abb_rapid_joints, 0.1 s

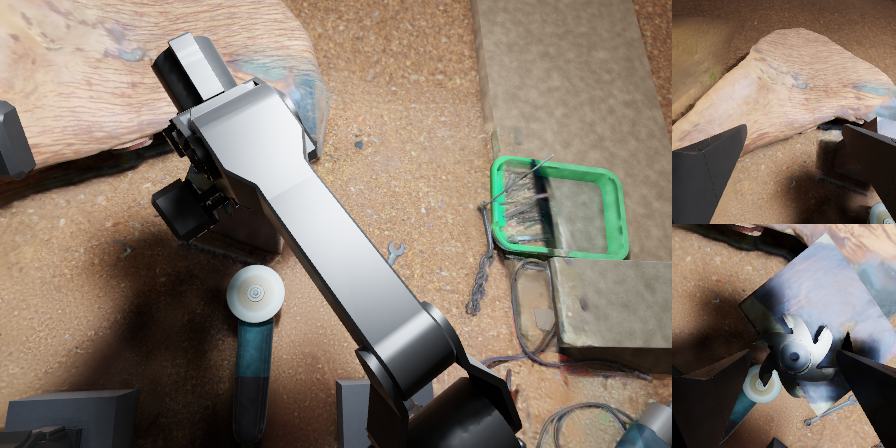R joints 32 103 91 -62 -1 -3, 332 -15 241, 21 16 -96, 59 -81 0, 79. L joints 0 71 74 -45 0 0, 353 230 369, 74 -1 -67, 0 -100 1, 86. Camera 136 -82 750, 27 -11 -96, -3 -99 11
T_ROB_R: MoveAbsJ [32.1,103.1,90.6,-62.1,-1.3,-3.4], vmax, fine, tool0;
T_ROB_R: g_MoveTo 78.6;
T_ROB_L: MoveAbsJ [0.4,70.8,73.5,-45.0,0.5,-0.3], vmax, fine, tool0;
T_ROB_L: g_MoveTo 86.0;

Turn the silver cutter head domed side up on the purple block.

T_ROB_R: MoveAbsJ [32.2,102.4,91.7,-63.5,-1.1,-3.7], vmax, fine, tool0;
T_ROB_R: g_MoveTo 78.3;
